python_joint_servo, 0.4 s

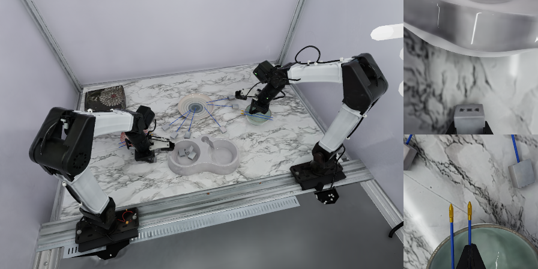R joints 22 94 60 -40 -12 -34, 307 -242 72, 18 29 -94, 84 -54 0, 2. L joints -33 97 53 -44 8 61, 219 229 18, -4 -12 -99, -100 9 3, 23. Camera -263 151 768, 58 -16 -80, -27 -96 0
right.servo_j([0.378, 1.645, 1.053, -0.700, -0.208, -0.601])
right.gripper.move(0.002)
left.servo_j([-0.576, 1.693, 0.916, -0.770, 0.137, 1.071])
left.gripper.move(0.023)

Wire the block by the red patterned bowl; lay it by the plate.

right.servo_j([0.410, 1.557, 1.071, -0.687, -0.228, -0.810])
right.gripper.move(0.000)
left.servo_j([-0.577, 1.478, 0.879, -0.796, 0.143, 1.051])
left.gripper.move(0.010)
